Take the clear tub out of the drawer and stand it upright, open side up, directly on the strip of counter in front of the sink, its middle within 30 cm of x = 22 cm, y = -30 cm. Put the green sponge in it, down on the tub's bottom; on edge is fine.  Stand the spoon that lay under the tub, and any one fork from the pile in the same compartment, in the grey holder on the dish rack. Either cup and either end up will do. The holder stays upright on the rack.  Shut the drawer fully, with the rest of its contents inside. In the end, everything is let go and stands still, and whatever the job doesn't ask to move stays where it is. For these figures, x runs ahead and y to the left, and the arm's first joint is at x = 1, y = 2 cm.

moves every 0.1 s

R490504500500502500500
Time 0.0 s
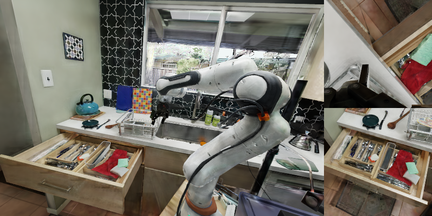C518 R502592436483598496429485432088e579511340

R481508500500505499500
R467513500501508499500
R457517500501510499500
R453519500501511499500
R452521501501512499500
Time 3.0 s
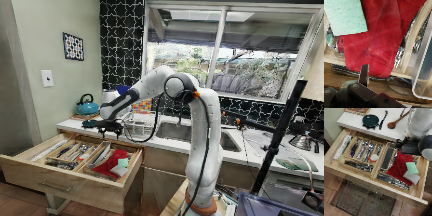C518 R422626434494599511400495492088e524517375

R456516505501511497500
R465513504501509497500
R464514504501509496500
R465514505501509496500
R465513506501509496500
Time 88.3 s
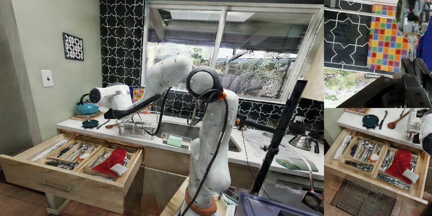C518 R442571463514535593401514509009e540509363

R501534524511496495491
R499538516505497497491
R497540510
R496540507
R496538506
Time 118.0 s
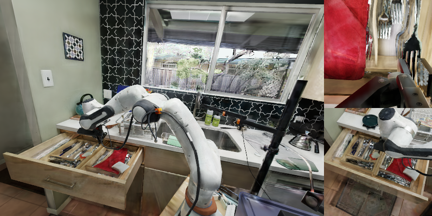C518 R398643450506597523401503516017e495543381

R537419487522499495490
R545423492522499495490
R550426495523499494490
R556428499523500494490
R559430501523500494490
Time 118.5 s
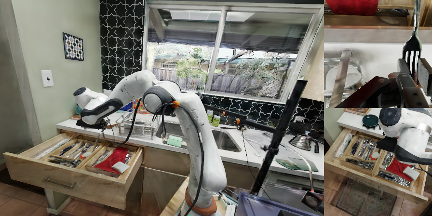C518 R406611450509583555401500515017e508526369

R560431503523499494490
R560432504522499494490
R560433504522499495490
R559433504523499495490
R558436506524498495490
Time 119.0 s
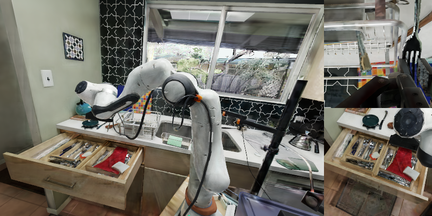C518 R420588455512565575401500515017e522516364

R557439506525498495490
R555447509526498495490
R554453510526498495490
R550466512527498495490
R547475513527497495490
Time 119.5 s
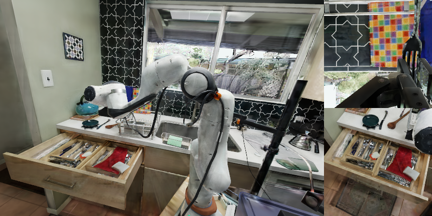C518 R438567463514533593401500515017e537510363

R541489512525497496490
R537498511523497496490
R527512506515497497490
R519521501509498497490
R512526498505498498490
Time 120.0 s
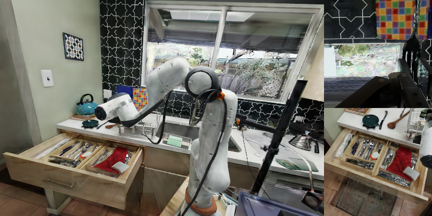C518 R447571467514514598401499514017e539510364

R507528497504498498490
R504531498504498498490
R503540498
R503549497
R503556496498498498490
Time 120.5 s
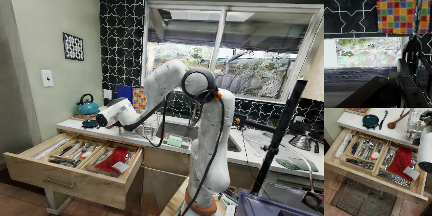C518 R448573468514507599401498514017e537510364

R502561495496498498490
R502561493495498498490
R502565491493498498490
R501568489492497498490
R500570488491497498490
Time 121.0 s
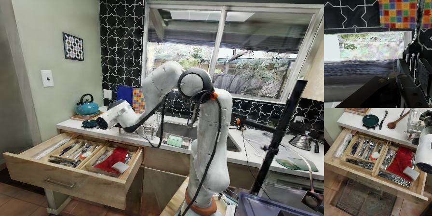C518 R448573470515503599401497515017e534511364

R500570487491497497490
R500572485490496497490
R499571484490496497490
R499570483489496498490
R499570482489496498490
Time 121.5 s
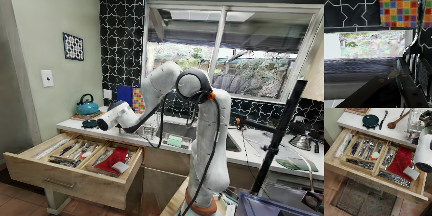C518 R449574471516501599401497516017e533511364

R499569482489496498490
R499569481489496497490
R499569481489496497490
R499569481489496497490
R499569481489496497490
R499569481489496497490
R499568481489496497490
R499568481489496497490
R499568481489496497490
R499571481489496497490
R499571481489496497490
R499571481489496498490
R499571481489496498490
R499571481488496498490
R498571481488496497490
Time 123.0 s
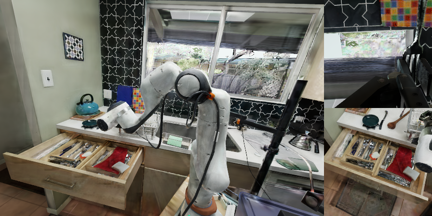C518 R449575471516501599401496516017e533511364

R498571481488495497490
R498571480488495497490
R498571480488495497490
R498571480488495497490
R498571480488495497490
R498571480488495497490
R498571480488495497490
R498571480488495497490
R500500500500500500490
hold
R500499500
hold
R500490499
R499482498
R499471496
R499461495
R499456493495499500490
R501457491490498499490
R502463490483497500490
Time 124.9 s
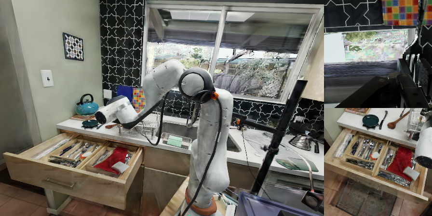C518 R448568471518504598402495518017e535511364

R501468489479496500490
R501471489476495500490
R502473491476495500490
R502474492476494500490
R502475493476494501490
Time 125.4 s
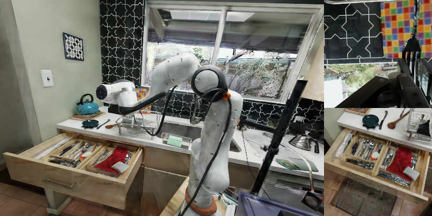C518 R449562468516536592402497518017e546508364

R501475493476494501490
R501475493476493501490
R500478495484494500490
R499482497491494499490
R499488498497495499490
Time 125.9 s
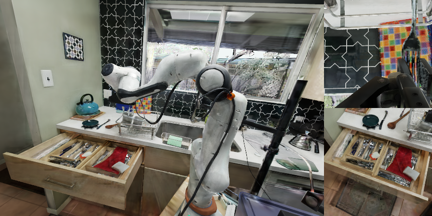C518 R449557467512557581401499516017e550508364

R499492498499496498490
R499492498499496499490
R499492498499496499490
R500492498500497499490
R502497498
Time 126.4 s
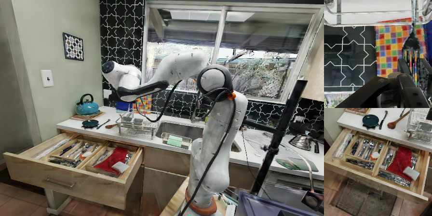C518 R448555467510557581401500513017e551508364

R502501498
R502504498
R502505499
R502505499
R502504500
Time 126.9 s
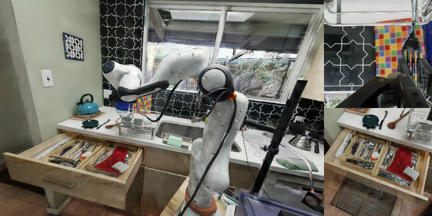C518 R449555466510557581401500512017e552508364

R501502500
hold
hold
hold
R496500491496500501490
R492500482493500502490
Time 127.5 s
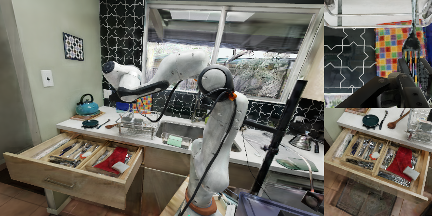C518 R449556465510559580401500512017e552508364

R486499469488500502490
R483496461486500502490
R485494463486500500490
R485494462486501499490
R486495465487501499490
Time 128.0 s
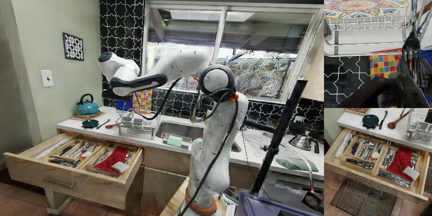C518 R443557453506571570401498511017e551508363

R487496469488501499490
R487497474490501498490
R491498484493501497490
R492499487494501497490
R493499488495502497490
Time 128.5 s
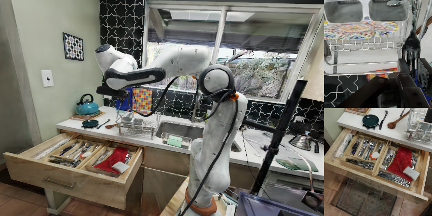C518 R440556443504580560401497511017e550508363

R493499488495502497490
R493498488496501497490
R493498489496501497490
R494498490496501497490
R495498490496501497490
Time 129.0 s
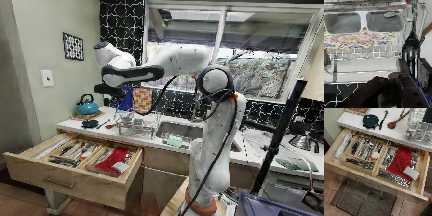C518 R438556439504582557401497511017e549508362

R495498491496501497490
R496499494497501497490
R497499496498502496490
R498499498499502496490
R498499499499501496490
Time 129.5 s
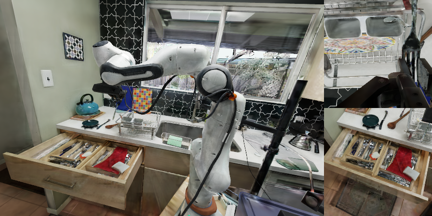C518 R437556438504584554401497511017e548508362

R498499499499501496490
R499499498499501497490
R498499499
R498499500
hold
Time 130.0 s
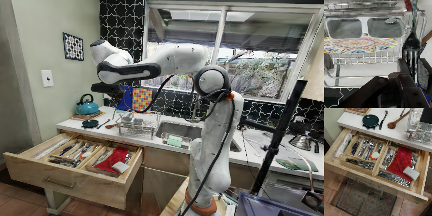C518 R437556437506584554401500512017e546508362

R500500502
hold
hold
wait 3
R504497509507499499490
R507494519514498497490
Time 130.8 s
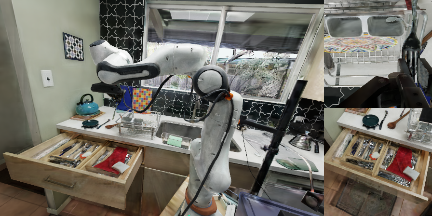C518 R437555438507583555401501512017e545508363

R510491529521497496490
R511492533526496496490
R510492534528495497490
R510492533528494497490
R510492532527493498490
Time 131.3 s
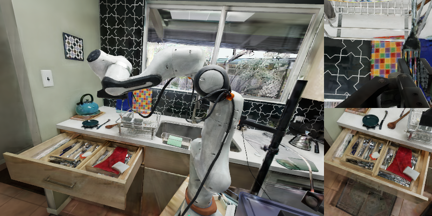C518 R440552450512564575401506511017e546508362

R510493529525493498490
R508495521520493499490
R506499516516494500490
R504502512513494501490
R503503511511494501490
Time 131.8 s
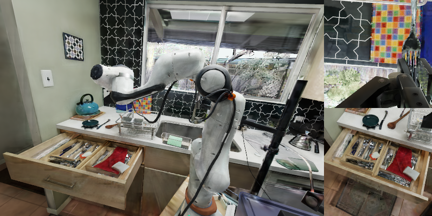C518 R443550461512543589401508510017e548508363

R501503507509494501490
R500505503506494502490
R499507501504495502490
R499508500503495502490
R499509500502495502490
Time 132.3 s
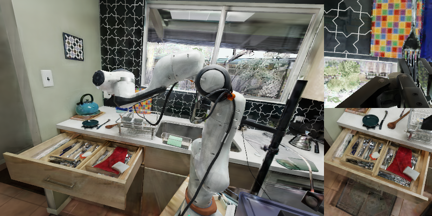C518 R444552463512539591401509509017e548508363

R498510501502495502490
R497508501502495502490
R497505500502495502490
R496503499502495502490
R496502499502495503490
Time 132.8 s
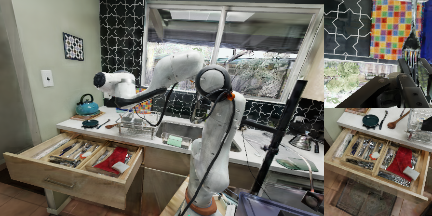C518 R445554464512539591401509509017e548508363

R496502499503495502490
R497502499503496502490
R499502498502496502490
R500501497501497502490
R501499498
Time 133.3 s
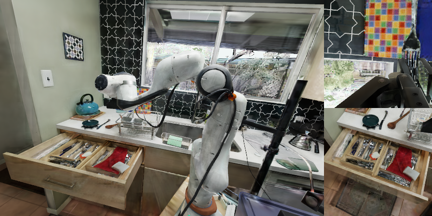C518 R443555464508537592400507506017e549508363

R502498499
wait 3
R498501501
R498501501
R498501501
R498501501
R498501501
R498501501
R498501501
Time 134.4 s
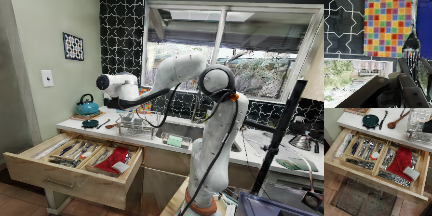C518 R444554463506537592400506505017e551508362

hold
hold
hold
R499498501
R499498501
R499498501
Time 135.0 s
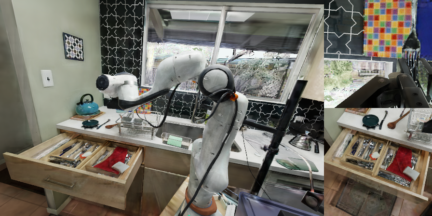C518 R444554464507537593400506505017e550508362

hold
hold
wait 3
R501502497502498499490
R500503495504496498490
R500505492505494498490
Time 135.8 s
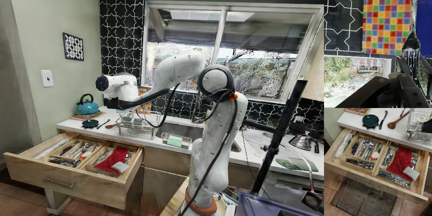C518 R443554464506536593400507504017e550508362

R501506491504494498490
R502507489505493499490
R504506488505492499490
R505505486506491499490
R507504487504493499490
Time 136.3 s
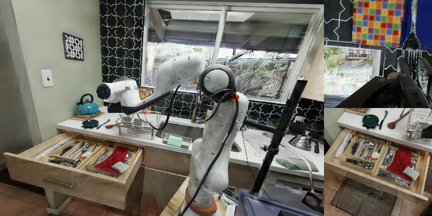C518 R441556463500529596400510498017e551508362

R508504486504492499490
R507504486505492499490
R507504485506491499490
R508504487504492499490
R508505487504493499490
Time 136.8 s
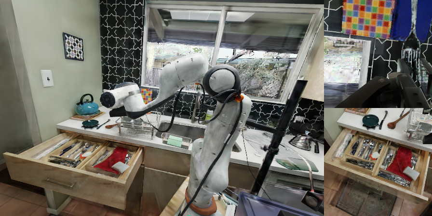C518 R441557460493522597401512490017e554507361

R508505488504493499490
R507506487505492499490
R507506489503493500490
R508507490503495500490
R508506491502496500490
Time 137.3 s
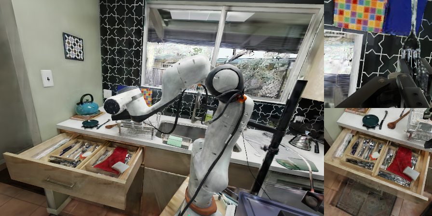C518 R441560458487516598402515485017e557507361

R507507491502496500490
R507506492502497500490
R507506492502497500490
R507506492502497500490
R507507492503497500490
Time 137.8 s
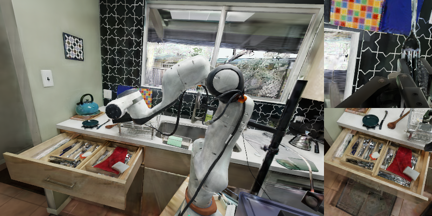C518 R441562456485514598403516482017e557507361

R507506493502497500490
R507506493502497500490
R507507493502498499490
R507507493503498499490
R507506494503498500490
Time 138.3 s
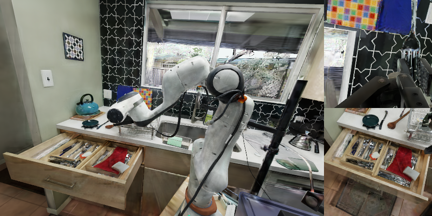C518 R441565455482512598404518480017e557507361

R507506495503498500490
R507507495503498500490
R506508495504498500490
R506506496503499500490
R506507497503499500490
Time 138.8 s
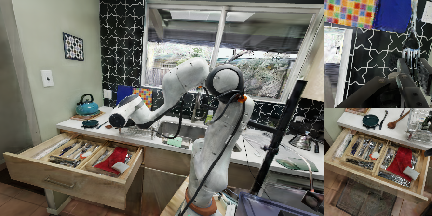C518 R441568455480510597404519478017e556507361

R506507498503500500490
R506507499504500500490
R506506498503500500490
R507506499503500500490
R507506499504500500490
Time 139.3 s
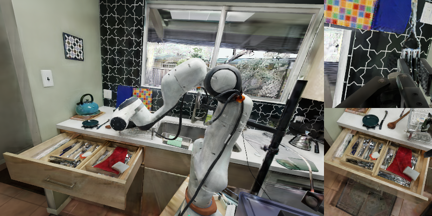C518 R441571455479509597404520478017e555507361

R507506500504500500490
R507505499504500500490
R507506499504500500490
R507506499504500500490
R507507500504500500490
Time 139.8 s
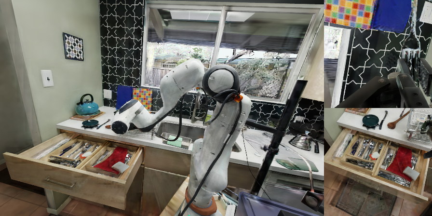C518 R442574456478507597405521477017e554507361

R507505500503500500490
R506505500503500500490
R506505500504500501490
R507506500504500501490
R507505499504500500490
